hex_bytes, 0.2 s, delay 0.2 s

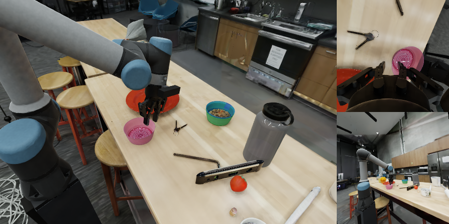R -68 473 565, -16 97 -18, -64 -24 -73, 40. Camera 522, 0 61 79, 100 0 0

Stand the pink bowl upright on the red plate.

80280280580080080093B
